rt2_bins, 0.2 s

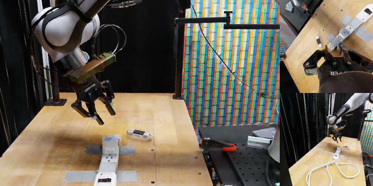R 518 -126 101, -50 4 -86, 63 71 -33, 46. Camera 390 681 468, 3 -94 -34, -100 -3 0

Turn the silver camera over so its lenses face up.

0 113 98 118 180 144 153 121
